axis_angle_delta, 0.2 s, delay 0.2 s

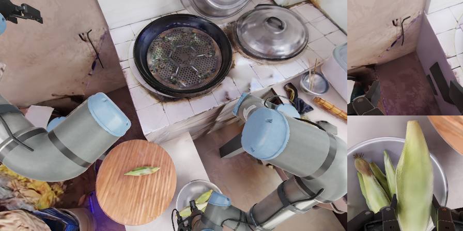R -361 -71 217, 21 6 -98, 95 23 21, 41. L 373 525 748, 50 0 -87, -3 -100 -2, 88. Camera -230 20 1221, 36 -2 -93, -7 -100 0

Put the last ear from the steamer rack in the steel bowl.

right position: -8.2 -9.5 -4.9; rotation: 0.03 -0.12 0.99 15.6; gripper: 0.1
